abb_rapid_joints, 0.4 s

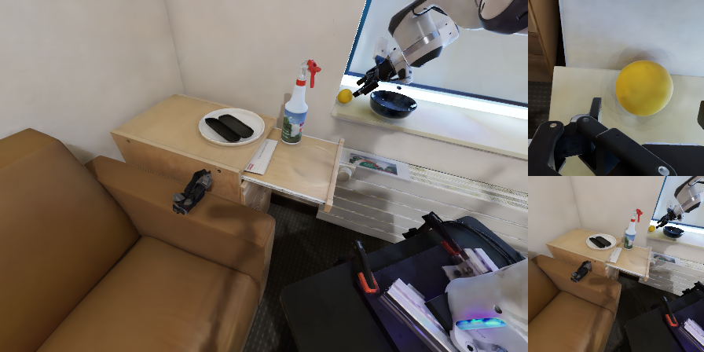R joints -25 63 -4 -63 54 134 65, 791 -295 120, 54 33 -78, 71 -67 21, 89. Camera 66 415 488, 65 -28 -71, -34 -94 6
MoveAbsJ [-24.9,62.5,-3.8,-62.5,54.0,133.7,65.1], vmax, fine, tool0;
g_MoveTo 88.9;

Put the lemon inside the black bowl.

MoveAbsJ [-24.2,69.1,-3.6,-54.4,53.5,133.3,67.5], vmax, fine, tool0;
g_MoveTo 89.2;
